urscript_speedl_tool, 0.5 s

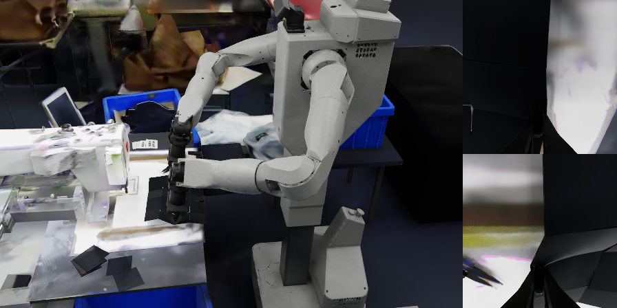R -228 1125 1508, -17 98 -4, 12 -2 -99, 9. L -200 1129 1233, -16 99 -4, 12 -2 -99, 9. Base. Head -8 55. Camera 1540, 0 56 83, 100 0 0

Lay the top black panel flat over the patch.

speedl(in_tool([0.001, -0.010, 0.023, 0.00, -0.01, 0.01]), a=5) # right
rq_move(255) # right
speedl(in_tool([0.012, 0.008, 0.033, 0.00, 0.01, 0.00]), a=5) # left
rq_move(255) # left
set_base([0.000, 0.000, 0.000])
set_head([0.00, 0.00])
